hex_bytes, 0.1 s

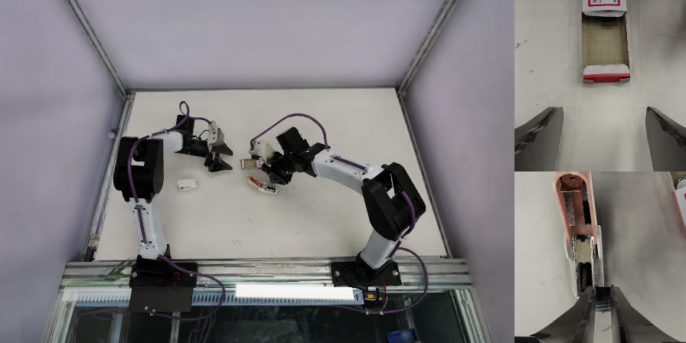R 38 884 459, -59 79 18, 31 2 95, 11. L -111 908 549, 94 35 1, 2 -1 -100, 56. Camera 946, -1 88 48, 100 1 0

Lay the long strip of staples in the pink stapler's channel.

7FD8038037FA805809EED8008008008008008005BB
